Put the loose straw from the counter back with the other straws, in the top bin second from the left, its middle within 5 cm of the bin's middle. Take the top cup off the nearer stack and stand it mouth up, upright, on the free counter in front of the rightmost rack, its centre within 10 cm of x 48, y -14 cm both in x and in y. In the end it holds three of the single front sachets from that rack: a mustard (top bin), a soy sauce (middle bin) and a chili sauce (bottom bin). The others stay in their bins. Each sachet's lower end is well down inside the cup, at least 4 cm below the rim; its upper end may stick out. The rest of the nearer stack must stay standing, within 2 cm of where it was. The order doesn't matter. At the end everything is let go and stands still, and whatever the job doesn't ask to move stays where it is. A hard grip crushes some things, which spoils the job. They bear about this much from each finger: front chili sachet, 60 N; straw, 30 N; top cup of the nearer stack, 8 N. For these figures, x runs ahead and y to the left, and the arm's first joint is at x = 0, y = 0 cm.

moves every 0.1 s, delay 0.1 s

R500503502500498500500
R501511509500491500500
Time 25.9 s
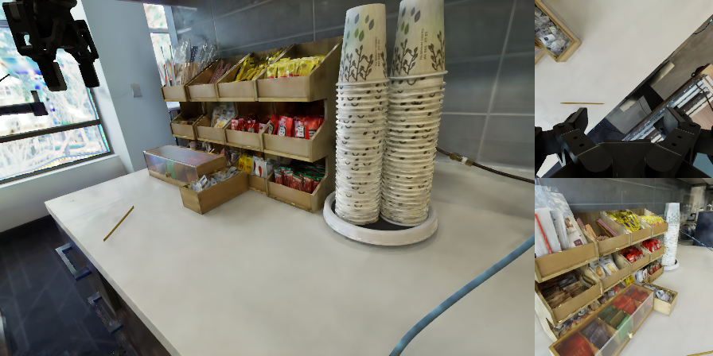C522 R426504360501600501508501400085

R501524519500482500500
R498538529499473500500
R494550536499465500500
R487559541499459501500
R480566543499455501500
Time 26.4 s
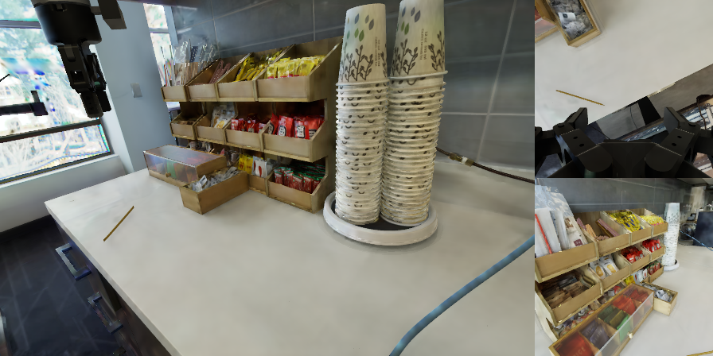C522 R425521373501600501550500413085

R471569543499453501500
R464570539499453500500
R458569533499454500500
R456565526499457500500
R456559519499460501500
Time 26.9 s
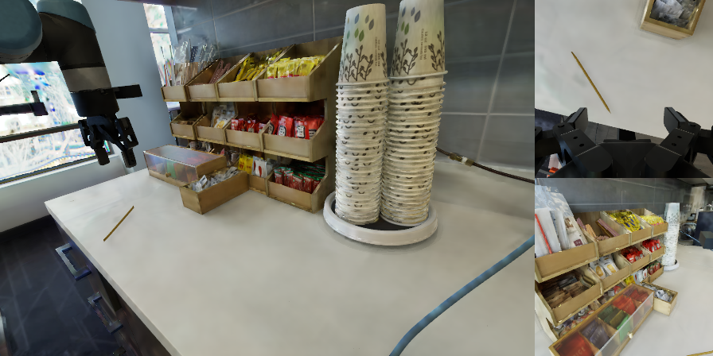C522 R410551391501600501595499469085

R461549512499466501500
R468537506499474501500
R480523502499485500500
R490512500499494500500
R497505499
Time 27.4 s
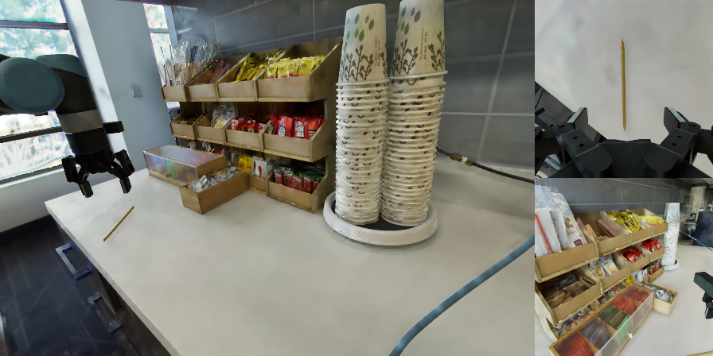C522 R398565395501600500600499505085

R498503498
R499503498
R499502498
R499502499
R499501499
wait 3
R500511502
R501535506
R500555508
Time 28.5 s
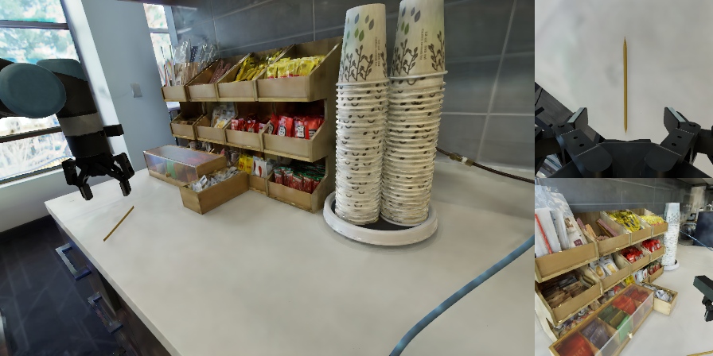C522 R397570396500600500600500505085

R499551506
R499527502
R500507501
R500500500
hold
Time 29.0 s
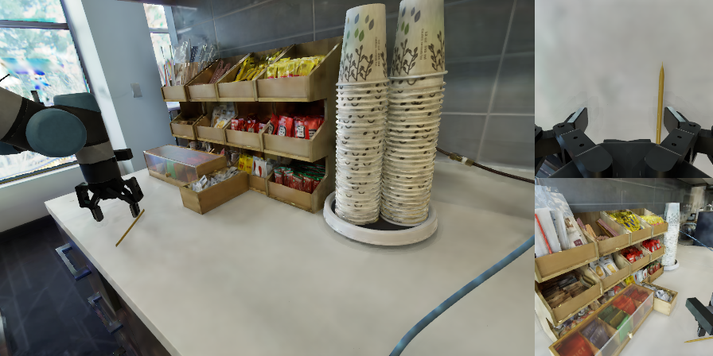C522 R397583397500600500600500505085

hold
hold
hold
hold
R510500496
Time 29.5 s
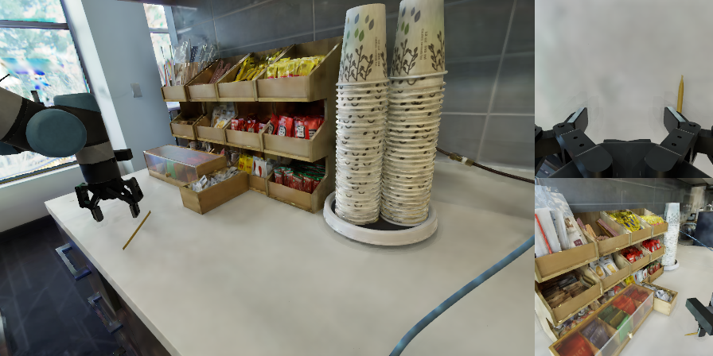C522 R397583397500600500600500505085

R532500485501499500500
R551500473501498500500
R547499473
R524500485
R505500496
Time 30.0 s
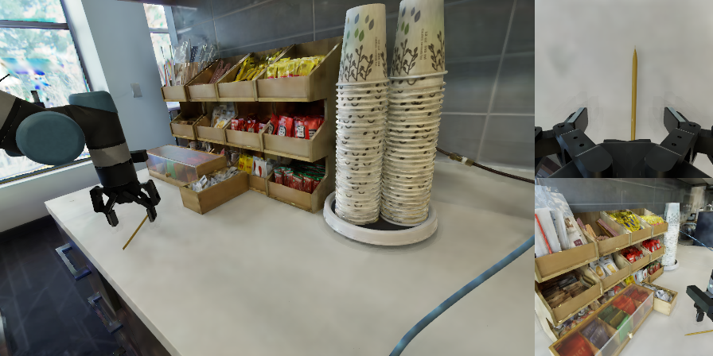C522 R413583388500600500600500507085

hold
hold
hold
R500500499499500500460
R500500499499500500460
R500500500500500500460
